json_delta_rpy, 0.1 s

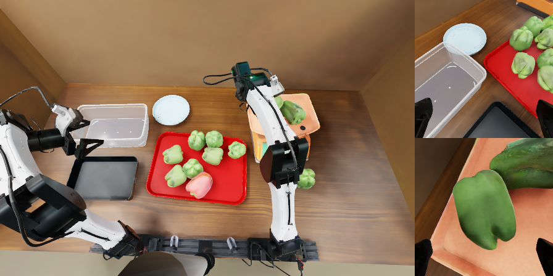R 514 -218 198, 39 -54 -74, -89 -42 -16, 93. L 318 375 272, 54 -60 -59, -73 -69 3, 96. Camera -4 -12 845, 48 2 -88, 3 -100 0

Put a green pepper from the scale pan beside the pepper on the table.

{"right": {"position": {"x": 0.1, "y": -2.5, "z": -2.9}, "rotation": {"roll": 0.0, "pitch": -0.1, "yaw": 0.5}, "grip": 0.98}}
